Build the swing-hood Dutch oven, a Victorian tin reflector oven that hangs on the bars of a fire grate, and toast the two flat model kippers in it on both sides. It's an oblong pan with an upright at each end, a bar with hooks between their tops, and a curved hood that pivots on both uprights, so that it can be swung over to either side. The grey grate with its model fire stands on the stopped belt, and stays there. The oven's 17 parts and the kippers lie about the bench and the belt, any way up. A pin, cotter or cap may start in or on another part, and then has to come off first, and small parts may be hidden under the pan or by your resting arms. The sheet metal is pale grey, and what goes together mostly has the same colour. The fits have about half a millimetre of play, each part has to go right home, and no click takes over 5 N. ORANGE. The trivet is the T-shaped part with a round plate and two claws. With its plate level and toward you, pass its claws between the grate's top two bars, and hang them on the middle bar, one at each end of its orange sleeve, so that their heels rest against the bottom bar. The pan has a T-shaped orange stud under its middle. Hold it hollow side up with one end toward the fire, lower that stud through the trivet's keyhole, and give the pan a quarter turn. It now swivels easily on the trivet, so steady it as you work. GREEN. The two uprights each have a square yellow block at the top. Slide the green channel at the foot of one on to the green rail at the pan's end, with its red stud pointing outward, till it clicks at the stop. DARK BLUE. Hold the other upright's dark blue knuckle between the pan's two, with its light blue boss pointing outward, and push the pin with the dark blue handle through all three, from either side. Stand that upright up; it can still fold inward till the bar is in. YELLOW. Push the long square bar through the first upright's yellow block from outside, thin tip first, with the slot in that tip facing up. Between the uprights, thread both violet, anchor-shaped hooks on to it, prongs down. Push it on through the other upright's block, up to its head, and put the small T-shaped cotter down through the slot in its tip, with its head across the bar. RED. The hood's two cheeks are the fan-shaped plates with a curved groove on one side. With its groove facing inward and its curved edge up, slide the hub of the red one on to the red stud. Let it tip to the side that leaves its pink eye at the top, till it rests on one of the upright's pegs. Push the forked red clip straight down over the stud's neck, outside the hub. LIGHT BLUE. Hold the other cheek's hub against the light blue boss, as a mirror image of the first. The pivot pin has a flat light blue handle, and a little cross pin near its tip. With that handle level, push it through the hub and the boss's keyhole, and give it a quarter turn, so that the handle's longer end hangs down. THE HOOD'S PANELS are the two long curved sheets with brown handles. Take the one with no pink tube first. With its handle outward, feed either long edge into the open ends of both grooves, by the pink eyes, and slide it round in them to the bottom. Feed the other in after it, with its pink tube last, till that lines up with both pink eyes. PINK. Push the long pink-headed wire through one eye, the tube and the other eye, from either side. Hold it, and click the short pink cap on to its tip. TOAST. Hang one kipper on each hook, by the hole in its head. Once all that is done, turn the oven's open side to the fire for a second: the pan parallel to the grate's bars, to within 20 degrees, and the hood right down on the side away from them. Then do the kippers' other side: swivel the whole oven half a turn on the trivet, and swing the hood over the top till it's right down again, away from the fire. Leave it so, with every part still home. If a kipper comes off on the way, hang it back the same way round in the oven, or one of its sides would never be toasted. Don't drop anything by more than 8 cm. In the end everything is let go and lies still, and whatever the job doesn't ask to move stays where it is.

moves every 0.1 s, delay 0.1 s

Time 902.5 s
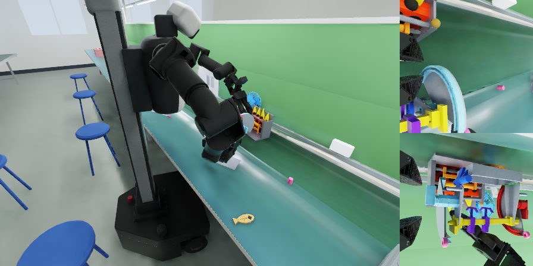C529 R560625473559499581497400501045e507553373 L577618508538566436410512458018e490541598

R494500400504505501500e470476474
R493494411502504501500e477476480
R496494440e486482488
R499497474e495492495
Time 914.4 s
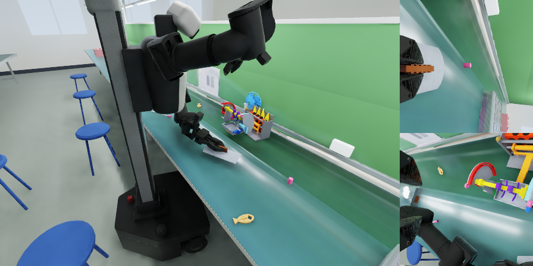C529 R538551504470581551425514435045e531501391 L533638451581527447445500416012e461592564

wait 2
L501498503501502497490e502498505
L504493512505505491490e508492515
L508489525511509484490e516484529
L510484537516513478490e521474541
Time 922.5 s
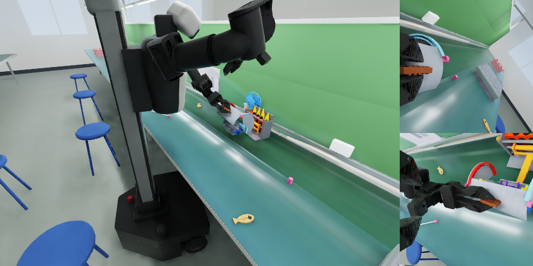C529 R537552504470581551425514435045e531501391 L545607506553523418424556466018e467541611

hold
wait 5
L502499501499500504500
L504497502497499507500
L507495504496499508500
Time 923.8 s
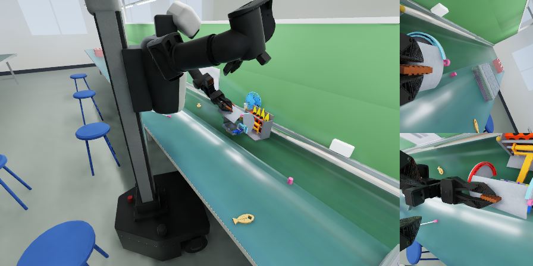C529 R537552504470581551425514435045e531501391 L548605508550525417416538461017e467540611

L509496505495499509500
L510496506496499509500
L510497505496499510500
L510497505495499510500
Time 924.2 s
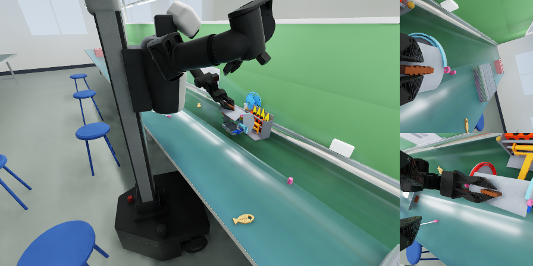C529 R537552504470581551425514435045e531501391 L551603509547526416412521457017e468539611

L509498505495499510500
L510499505496499510500
L510499504496499509500
L510499505496499509506
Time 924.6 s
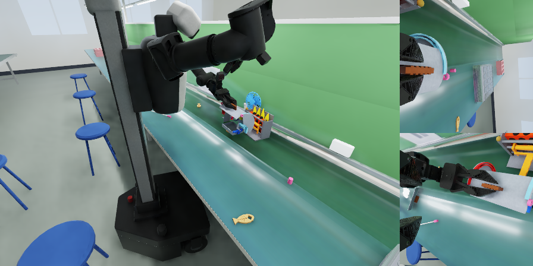C529 R537552504470581551425514435045e531501391 L554603511544527415411504455017e470538610

L510500505496499510506
L511500505496499510500
L510500504495499510500
L510501505495498510500
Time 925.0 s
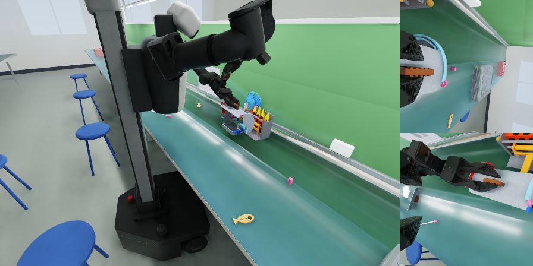C529 R537552504470581551425514435045e531501391 L558603512541528413412487454022e472537609

L510502505496498510500
L509502504496499510500
L509501504496499510500
L510503505496499510500
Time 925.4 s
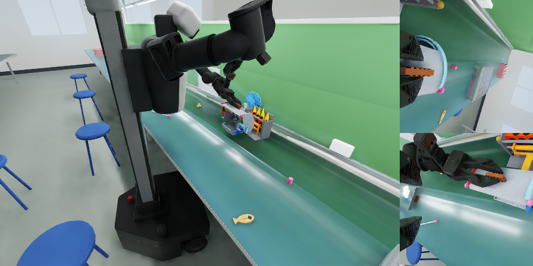C529 R537552504470581551425514435045e531501391 L561604514539529412417470454022e475537608

L510503505496499510500
L510503504496499510500
L509503504496499510500
L509504504496499510500
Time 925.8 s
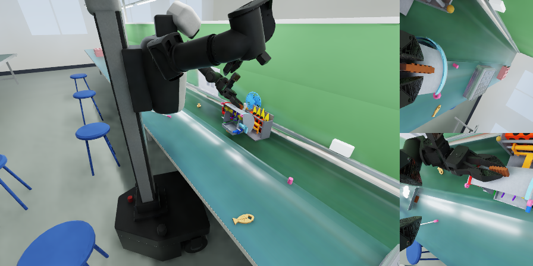C529 R537552504470581551425514435045e531501391 L565606515535529411424454455022e479537606

L509504504496499510500
L509505504496499510500
L508505504496499510500
L508506504496499510500
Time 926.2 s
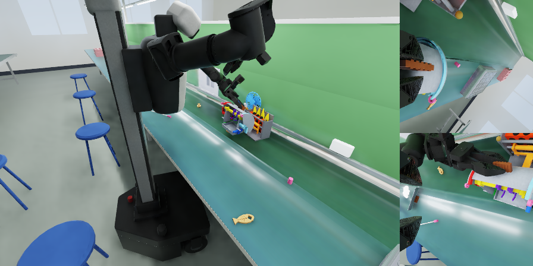C529 R537552504470581551425514435045e531501391 L568607517532528410433440457022e483538603

L508506504496499510500
L507507504497499511500
L507507503497499511500
L507507503496499510500
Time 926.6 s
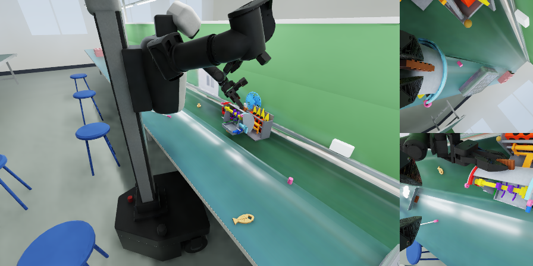C529 R537552504470581551425514435045e531501391 L570610518529528408444427460022e487539600

L507507503496499509500
L505506502498500506500
L504505502498500505500
L504505502498499507500
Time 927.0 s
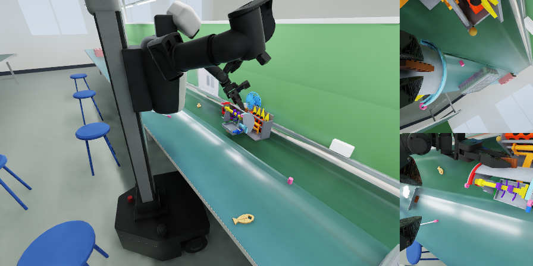C529 R537552504470581551425514435045e531501391 L572612518526527407453419464022e492540596

L503507502498499507500
L502504501499500504500
L501505502499500504500
L502504502498500505500
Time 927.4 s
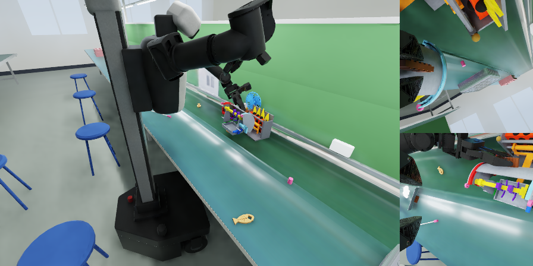C529 R537552504470581551425514435045e531501391 L573614519524527407460415465022e495542593

L502505502498499505500
L502505502499499504500
L501504502499500503500
L501503501499500504500
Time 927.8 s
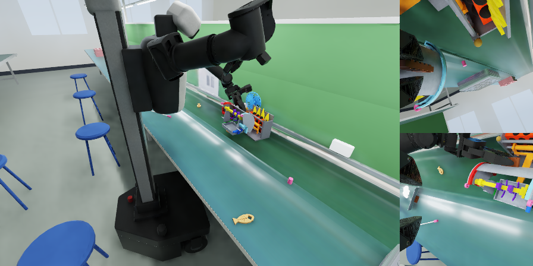C529 R537552504470581551425514435045e531501391 L574615519523526406466412467022e497543590

L501504501499499504500
L502504501498499504500
L501505502498500505500
L501505502499500504500
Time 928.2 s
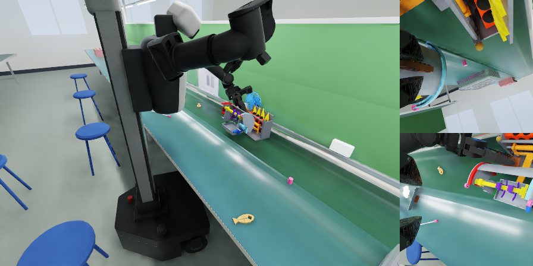C529 R537552504470581551425514435045e531501391 L574616519522525406472409469022e499544587

L501504501
L501504501499500503500
L501504501498500504500
L502505501499499504500
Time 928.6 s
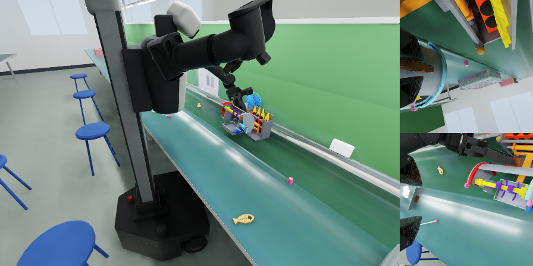C529 R537552504470581551425514435045e531501391 L575617519520524405476407471022e501546583

L501504502499499504500
L500502501
hold
hold
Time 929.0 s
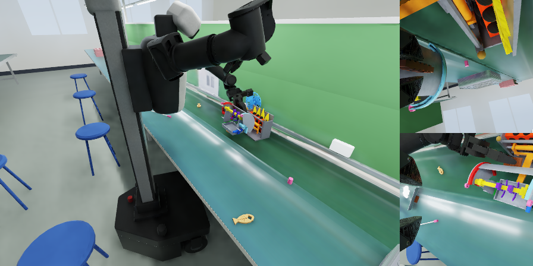C529 R537552504470581551425514435045e531501391 L575618519520524405480406472022e502547580

hold
L500501500500500500514
L501501499500500500514
L501501497500500500523
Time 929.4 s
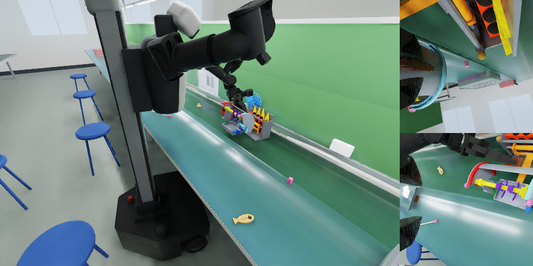C529 R537552504470581551425514435045e531501391 L575619519520524405480406472029e502548580

L501501497500500500517
L501500497500500500520
L501500496500500499513
L501500497499500499514
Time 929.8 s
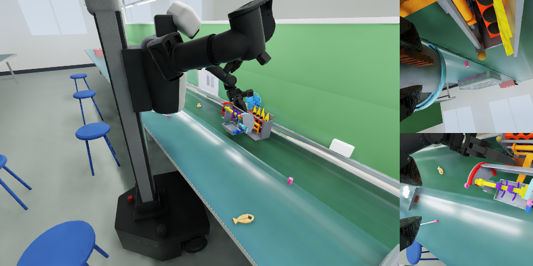C529 R537552504470581551425514435045e531501391 L575619518520524405480406472052e502548579

L501499497499500500509
L503505499502499500506
L504509500504499500500
L504510500504499501500
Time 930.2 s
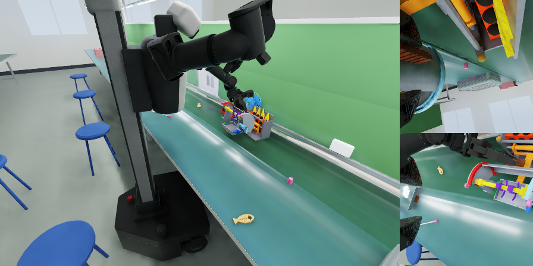C529 R537552504470581551425514435045e531501391 L576621518521526406480407470063e502548579

L504511500504498501500
L504511500504498500500
L503510500504499500500
L504510501504499500500
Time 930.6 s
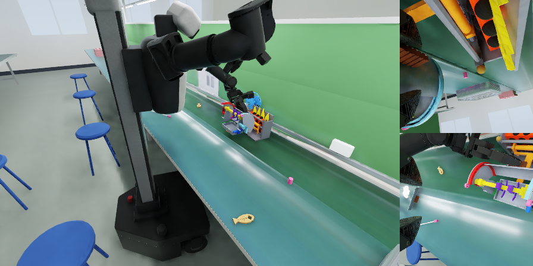C529 R537552504470581551425514435045e531501391 L577625518522532408482409464063e503549578

L504511500504499501500
L501505504
L499499508
L498497511
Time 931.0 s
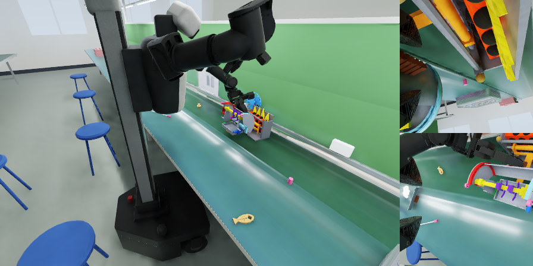C529 R537552504470581551425514435045e531501391 L578628518523536409483410460063e503550577

L499497510
L498497508
L498497508
L499497507
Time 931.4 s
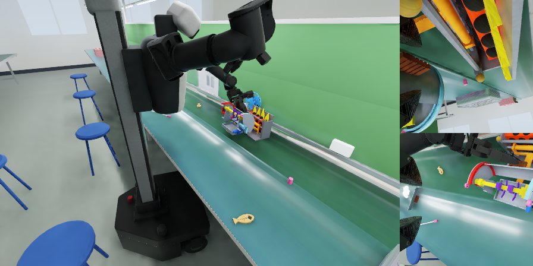C529 R537552504470581551425514435045e531501391 L577627522523536409483410460063e503549579

L499497506
L499498505
L499498506
L499498506
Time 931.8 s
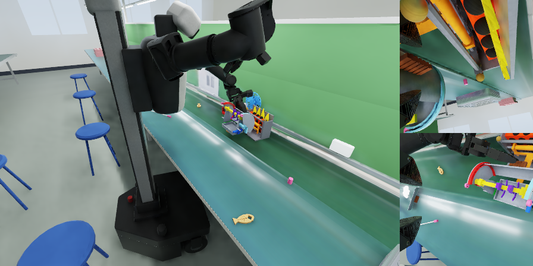C529 R537552504470581551425514435045e531501391 L577626523523536409483410460063e502548580

L499498506
L499499505
L499499504
L499499505
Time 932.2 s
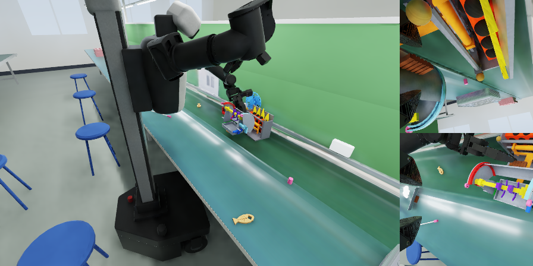C529 R537552504470581551425514435045e531501391 L577626525523536409483410460063e502547581

L499498505
L499498505
L499498505
L499498505
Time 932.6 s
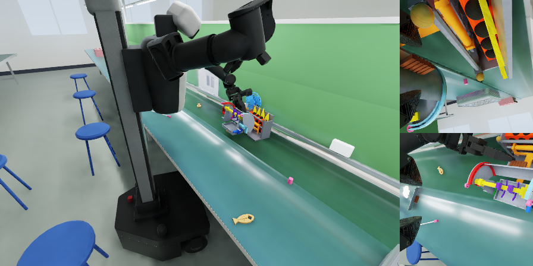C529 R537552504470581551425514435045e531501391 L576625526523536409483410460063e501547582

L499498505
L499499504
L499499503
L499499502
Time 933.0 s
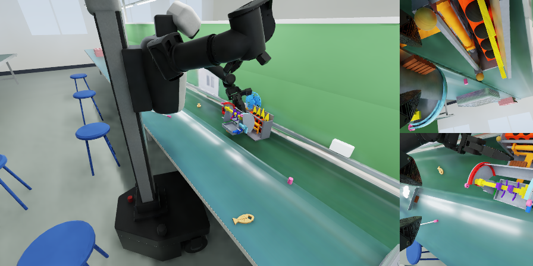C529 R537552504470581551425514435045e531501391 L576625528523536409483410460063e501547582

hold
hold
hold
L501499500502500499500e500496503
L502496498505502499500e502488503
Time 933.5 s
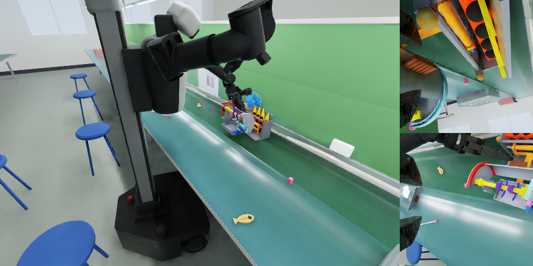C529 R537552504470581551425514435045e531501391 L576625528523536410483410459063e501545583

L502491496510505500500e506478502
L501488496515507500500e509466502
L499485499519508499500e508456502
L494486509523508499500e506448502
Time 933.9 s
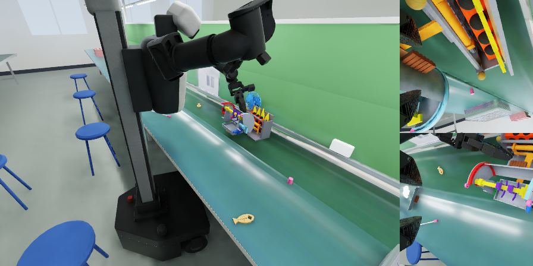C529 R537552504470581551425514435045e531501391 L576622527518551416479419446063e503535584

L489485520526507500500e502443502
L485485533529506501500e498441500
L481483543529504501500e493441499
L478482552529502500500e487442499
